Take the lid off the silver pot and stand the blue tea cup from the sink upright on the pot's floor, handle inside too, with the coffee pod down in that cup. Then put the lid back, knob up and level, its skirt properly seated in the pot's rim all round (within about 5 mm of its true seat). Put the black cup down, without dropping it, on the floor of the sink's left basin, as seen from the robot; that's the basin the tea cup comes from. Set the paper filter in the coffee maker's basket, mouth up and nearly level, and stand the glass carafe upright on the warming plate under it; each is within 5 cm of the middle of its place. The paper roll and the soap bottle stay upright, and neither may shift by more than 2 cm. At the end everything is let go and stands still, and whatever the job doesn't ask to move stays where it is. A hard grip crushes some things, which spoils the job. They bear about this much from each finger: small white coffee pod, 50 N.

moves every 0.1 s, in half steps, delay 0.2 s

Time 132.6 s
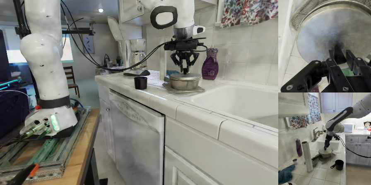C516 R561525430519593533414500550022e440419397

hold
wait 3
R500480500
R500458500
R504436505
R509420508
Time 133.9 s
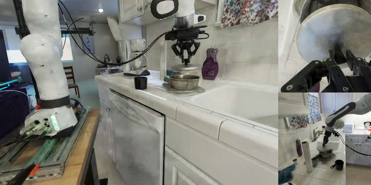C516 R564512434522591535413502550022e438419397

R672542607494506508490
R665572595494502508490
R657588581494500508490
R630590562494498508490
R608584547495498507490
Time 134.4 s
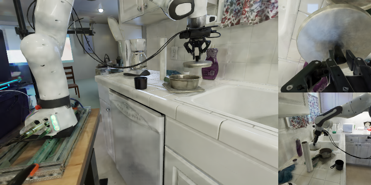C516 R586513452522591534414502551022e456430406

R577574525497500505490
R556564511
R535552502
R527542501
R524532501
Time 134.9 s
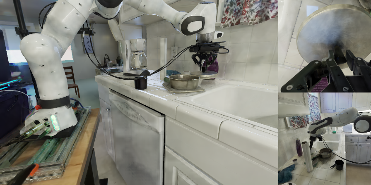C516 R599529460520592533413501549022e471447412

R524528501
R524518501
R524510501
R524504501
R524500501
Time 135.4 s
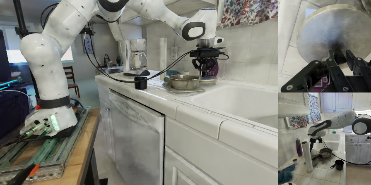C516 R599535460518593533413500549022e473450412

R524500501
R521500501
R518500500
R511498501
R504496502
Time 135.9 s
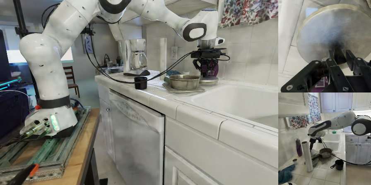C516 R601536460519592533413500550022e474451412

R498496501
R496496501
R494498499
R493500498
R492500499
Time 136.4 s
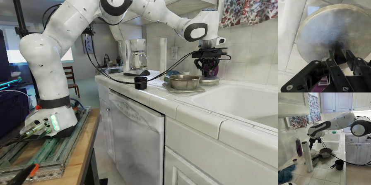C516 R603535460520592533414501551022e475453412

R493500498
R493500498
R496500498
R496498498
hold
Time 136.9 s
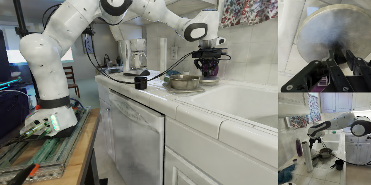C516 R602536460519593533414500550022e475453412

hold
R497502497
R497506497
R499510498
R499512498
R499514498
R499514498
R499512498500500500528
R499510498500500500528
R499508498500500500528
R499508498500500500520
R497486497500500500512
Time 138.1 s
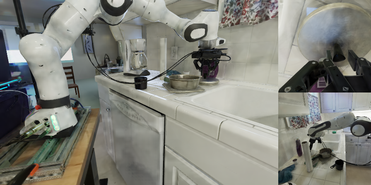C516 R602536460519593533414500550034e475453412

R496464495
R496442485502498499486
R495424478500498497486
R496430454500496497489
R498442434500492497500
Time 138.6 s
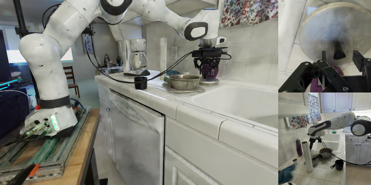C516 R603534459520592533414500550043e475452411

R503474399501488494500
R506502371501484492500
R508534354503482487500
R511554352506480485500
R514574362507482484500
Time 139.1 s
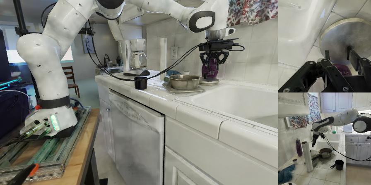C516 R606527442522592532412504548036e474448405

R515588372508482481500
R517604385508484481500
R518616392508486481500
R519626400508488481500
R521630403508488481500
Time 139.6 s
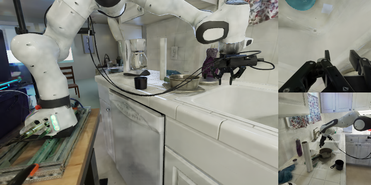C516 R607543413524590536408509539036e477451392

R524626421508490481500
R529620438506492482500
R536594468505496483500
R542570492504496486500
R541538506503498487500
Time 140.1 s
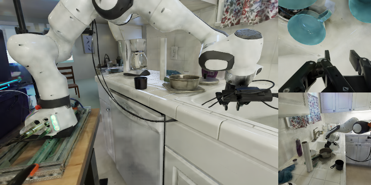C516 R607568395526587541407512534036e483461382

R537514511503498487500
R533500506501500489500
R528494503501500489500
R525494503501500489500
R523498502502500490500
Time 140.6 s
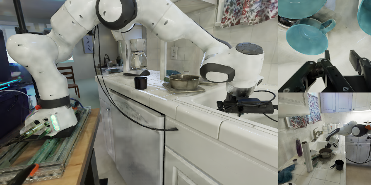C516 R609575395527587542407514533036e485468381

R517502502502500493500
R511504501
R507502499
R504500502
hold
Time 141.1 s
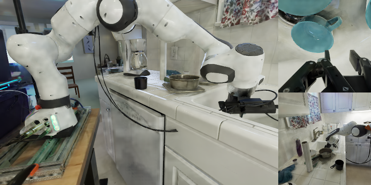C516 R612575395531585542407517533036e486469381

hold
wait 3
R507526505
R519552510
R527578517
R532594520
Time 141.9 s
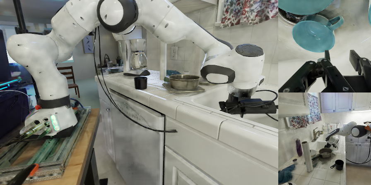C516 R613575395531585543407517533036e486471381

R531586519
R530570517
R524542511
R521518506
R517504502
